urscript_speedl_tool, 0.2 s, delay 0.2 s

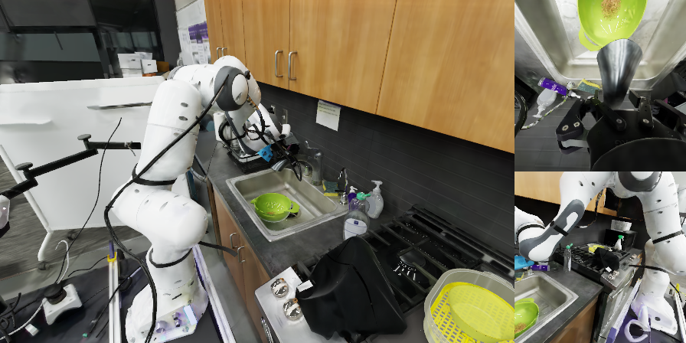R 138 541 1077, 49 85 21, -40 1 91, 71. Camera 834, -2 48 88, 100 5 0

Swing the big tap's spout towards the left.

speedl(in_tool([-0.027, 0.106, 0.014, 0.00, 0.00, 0.00]), a=5)
rq_move(48)
